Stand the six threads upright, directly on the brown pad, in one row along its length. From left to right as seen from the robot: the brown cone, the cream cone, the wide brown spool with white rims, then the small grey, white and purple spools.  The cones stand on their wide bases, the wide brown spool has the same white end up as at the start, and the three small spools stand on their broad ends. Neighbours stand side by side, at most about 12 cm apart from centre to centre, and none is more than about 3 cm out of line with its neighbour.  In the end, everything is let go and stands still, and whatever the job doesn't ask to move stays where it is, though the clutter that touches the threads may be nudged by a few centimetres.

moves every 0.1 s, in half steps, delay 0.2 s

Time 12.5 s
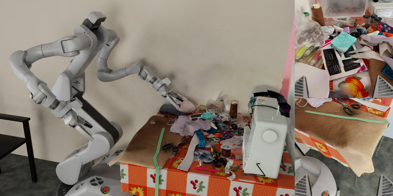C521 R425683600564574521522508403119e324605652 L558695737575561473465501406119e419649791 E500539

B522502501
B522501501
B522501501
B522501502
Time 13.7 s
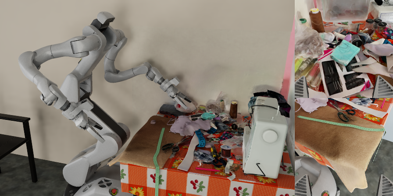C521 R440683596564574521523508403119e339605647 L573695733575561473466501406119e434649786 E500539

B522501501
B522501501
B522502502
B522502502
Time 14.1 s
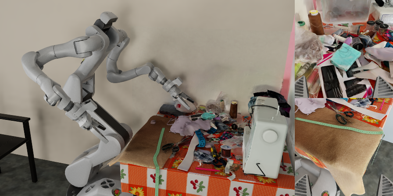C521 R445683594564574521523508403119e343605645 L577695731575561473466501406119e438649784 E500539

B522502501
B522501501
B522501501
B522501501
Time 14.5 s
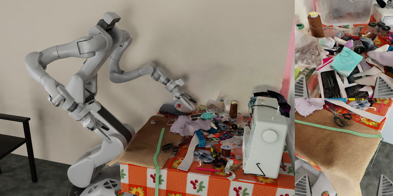C521 R450683593564574522523508403119e349605644 L582695730575561473466501406119e443649783 E500539

B522501501
B522501501
B522501502
B522501502
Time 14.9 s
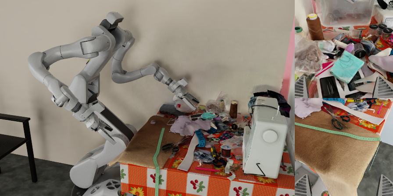C521 R454683591564574522523508403119e353605642 L586695729575561473466501406119e447649781 E500539

B522501501
B522501501
B522501501
B517501501
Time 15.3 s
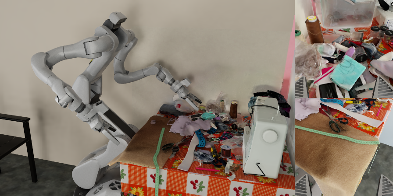C521 R460683589564574522523508403119e358605640 L591695727575561474467501406119e452649780 E500539

B512501501
B508501501
B505501501
hold
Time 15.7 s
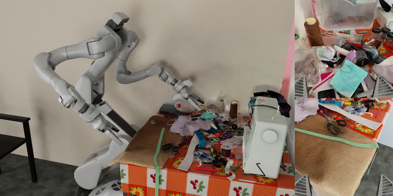C521 R463683588564574522523508403119e361605639 L594695726575561474467501406119e455649779 E500539

hold
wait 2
L504498486502504499500
L510496473502506499500
L526492432501516504495
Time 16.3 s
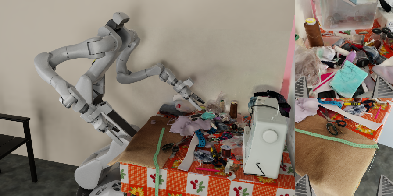C521 R464683588564574522523508403119e362605639 L595695726575560474466501406119e458649778 E500539

L539488401504524507495
L555478387506528504492
L562478387506530504492
L566480394511530507492
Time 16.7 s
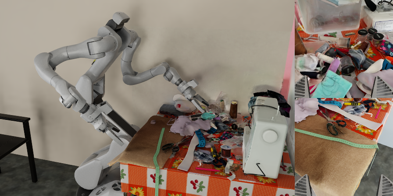C521 R464683588564574522523508403119e362605639 L600694711569564466455502411113e472650777 E500539

L571480401513528506492
L577480414515526506492
L578484424516524510492
L576484443518522511492
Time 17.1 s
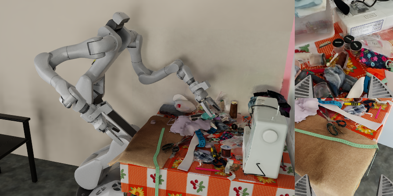C521 R464683588564574522524508403119e362605639 L612693686555572457435505425097e506642772 E500539

L577482458523520511492
L566482484525514513492
L563478507528510514492
L557476546532504515492e598334459
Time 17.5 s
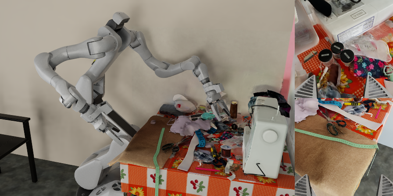C521 R464683588564574522524508403119e362605639 L621695675541582460423507436084e531626764 E500539

L546464556528502516492
L527462569526498515492
L504466570525496517492
L499464580522492516492
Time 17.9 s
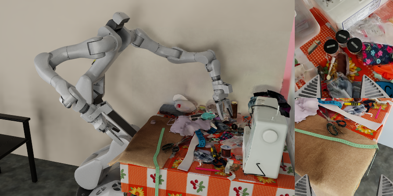C521 R464683588564574522524508403119e362605639 L624695683526594477418509443070e549596756 E500539

L484462575518492517492
L479464576517492513492
L471466573517492513492
L486472553511494509492
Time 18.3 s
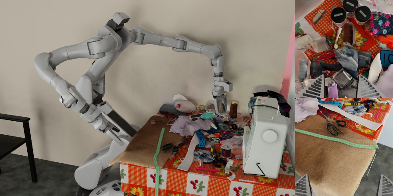C521 R464683588564574522524508403119e362605639 L618693699512599494419506441056e553576748 E500539

L497474522503496503492
L494490506501498502492
L499496504
hold
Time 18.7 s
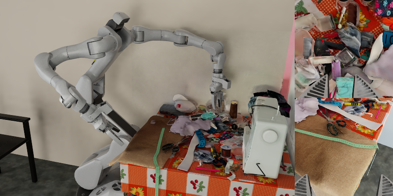C521 R464683588564574522524508403119e362605639 L615689709506600502421505439042e553567745 E500539

hold
hold
L496510499e499500492
L494530502501500502500e497502478
L506542504499500503500e496504463
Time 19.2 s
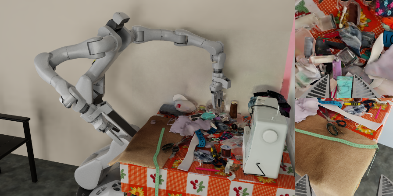C521 R464683588564574522524508403119e362605639 L614689709505600502421505439039e553566744 E500539

L520540510e494506458
L533526510497500497500e494504462
L530510503498500494500e494500477
L517498494e497496490
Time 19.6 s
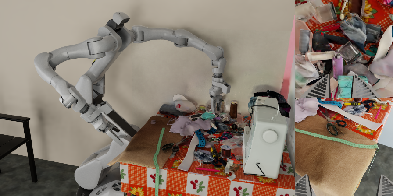C521 R464683588564574522524508403119e362605639 L615699714503600503421504438039e552568738 E500539

L504498494
L503498497
hold
hold
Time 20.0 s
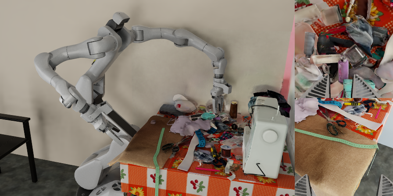C521 R464683588564574522524508403119e362605639 L617699713505600502421505438039e552568736 E500539

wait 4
L500506500
L501514502498502501500
L499536504497502503500
L498556507495502504500
L495558504
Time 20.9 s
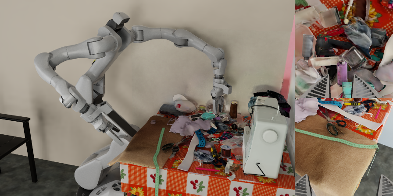C521 R464683588564574522524508403119e362605639 L618702713505600500421504439039e551570735 E500539

L494550506
L495538504
L497532503
L499522503
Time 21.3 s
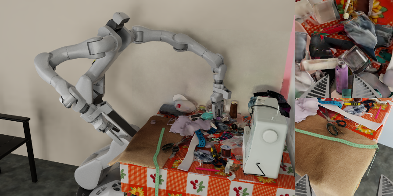C521 R464683588564574522524508403119e362605639 L618711713504600498420502439039e551576733 E500539

L495514497
L492508496499500503495
L492506496499500503495
L495506497500500500492
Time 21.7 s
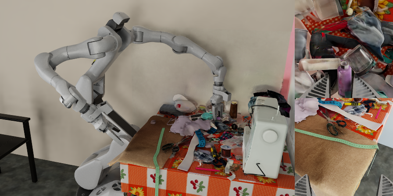C521 R464683588564574522524508403119e362605638 L618713714504600499421502439036e550579731 E500539

L496504499500500500492
L496502499500500500492
L498500501500500500492
L500500500500500500492e498500494
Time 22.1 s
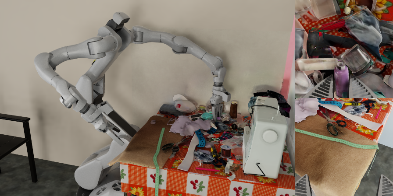C521 R464683588564574522524508403119e362605638 L617714714504600499421502439025e550579731 E500539

L500500500500500500492
L502498499500500500495
L500500500500500500506
L501496502
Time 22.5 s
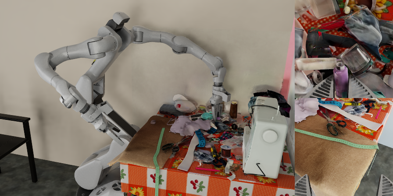C521 R464683588564574522524508403119e362605638 L617714714503600499421502439024e550579731 E500539

L500492500
L503474497
L504458494
L508440493
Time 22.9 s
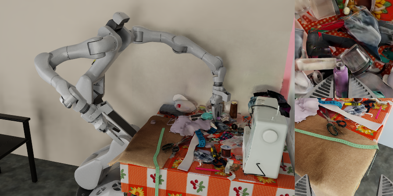C521 R464683588564574522524508403119e362605638 L617713714504600499420502439024e550578731 E500539

L510430491
L510444491
L506464494
L501484497
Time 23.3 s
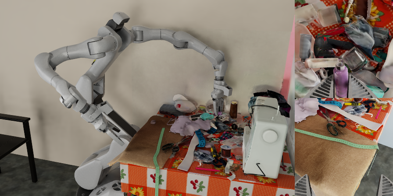C521 R464683588564574522524508403119e362605638 L619701712504600499421502439024e551571733 E500539

L500494500
hold
hold
hold
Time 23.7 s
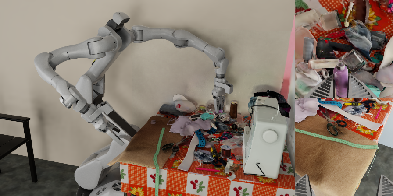C521 R464683588564574522524508403119e362605638 L619699712504600498421502439024e551569733 E500539

hold
hold
hold
L495492491496504501500
L489486480494508502500
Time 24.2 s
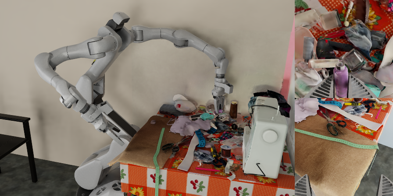C521 R464683588564574522524508403119e362605638 L619699712504600499421502439024e551569733 E500539

L474464447485520507500
L458448417478530511500
L448442405474536511500
L438446400472538511500
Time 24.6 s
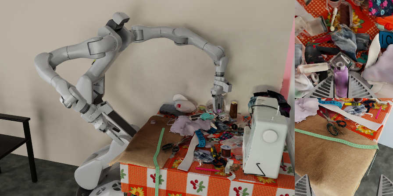C521 R464683588564574522524508403119e362605638 L613693702497599489414492450024e551564736 E500539

L426456402472536511500
L418466403471534509500
L408476404472532511500
L403484408472530511500
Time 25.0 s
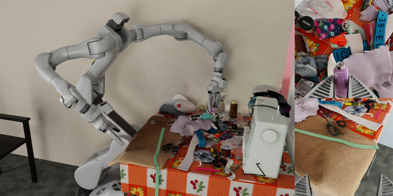C521 R464683588564574522524508403119e362605638 L597685681484595472405477477024e551558740 E500539

L395494410472528511500
L387502412472526511500
L382508414472524511500
L380512417474524511500
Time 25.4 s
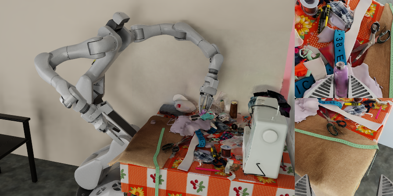C521 R464683588564574522524508403119e362605638 L579682664472587460405469499023e551558744 E500539

L377518420474522511500
L375522421474520511500
L372526424473520509500
L373528426473518509500
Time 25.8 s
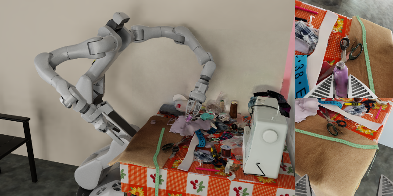C521 R464683588564574522524508403119e362605638 L553685645457575450410464523023e552567744 E500539

L372532430475518508500
L370534431475516506500
L368534431474514504500
L367534434472514505500
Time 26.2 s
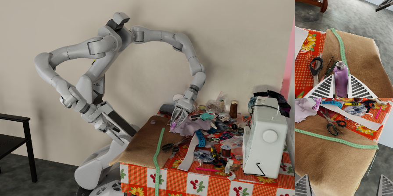C521 R464683588564574522524508403119e362605638 L532690632449565443414465538023e552577742 E500539

L368534436472514505500
L370534437472512503500
L373530438468510500500
L375528438465510497500
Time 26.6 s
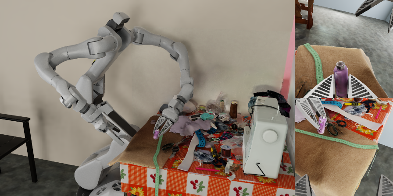C521 R464683588564574522524508403119e362605638 L504698617441551437420474554023e548594735 E500539

L397520447464508493500
L417512458463504489500
L454522475474502492500
L476532491489500497500
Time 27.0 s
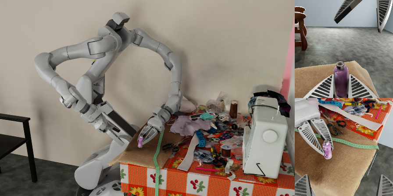C521 R464683588564574522524508403119e362605638 L486702607441539430422492562023e541608729 E500539

L492534496
L494528500
L494516500
L494506500
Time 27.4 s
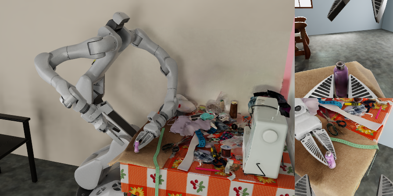C521 R464683588564574522524508403119e362605638 L482708604442535427421499562023e536616726 E500539

L496502501
hold
hold
hold
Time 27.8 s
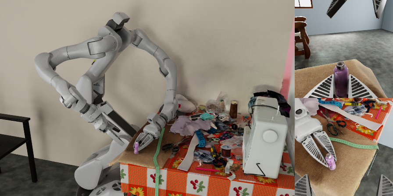C521 R464683588564574522524508403119e362605638 L482709604442535427422499562023e535618726 E500539

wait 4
L500500500500500500528
L500500500500500500528
L500500500500500500516
hold
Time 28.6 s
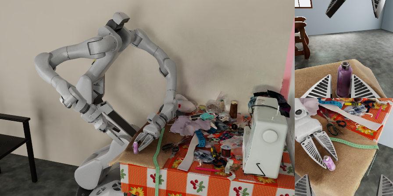C521 R464683588564574522524508403119e362605638 L482709604442535427422499562041e534618726 E500539

hold
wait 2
L503496503
L507492508
L520470523
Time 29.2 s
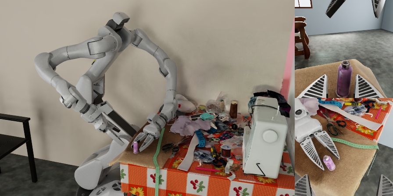C521 R464683588564574522524508403119e362605638 L482709605442535427422499562049e536617727 E500539

L531450536
L545444540504500494500
L549442541510502491500
L568462547519506479500
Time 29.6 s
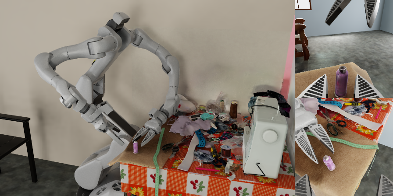C521 R464683588564574522524508403119e362605638 L485701611441536428422499563049e542609732 E500539

L585486554526508470500
L602490562529508467495
L610488567528508470495
L618486571524506471494
